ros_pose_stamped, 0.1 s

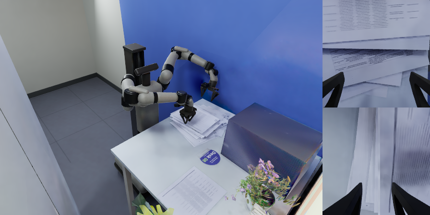R 375 77 86, 0 -1 -100, -8 100 -1, 38. L 302 354 125, 2 -42 -91, -100 -4 -1, 86. Base. Camera 1099 -741 933, -64 52 -56, 63 77 0
right_pose: {position: {x: 0.3749, y: 0.0768, z: 0.0859}, orientation: {x: -0.041, y: 0.999, z: -0.003, w: 0.001}}
right_gripper: {position: 0.0380}
left_pose: {position: {x: 0.3018, y: 0.3538, z: 0.1249}, orientation: {x: 0.703, y: -0.678, z: 0.159, w: 0.148}}
left_gripper: {position: 0.0861}
base: {forward: 0.0000, left: 0.0000, turn_left: 0.000}

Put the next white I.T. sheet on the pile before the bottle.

right_pose: {position: {x: 0.3722, y: 0.0835, z: 0.0839}, orientation: {x: -0.050, y: 0.999, z: -0.001, w: 0.002}}
right_gripper: {position: 0.0378}
left_pose: {position: {x: 0.3017, y: 0.3539, z: 0.1247}, orientation: {x: 0.703, y: -0.678, z: 0.159, w: 0.148}}
left_gripper: {position: 0.0897}
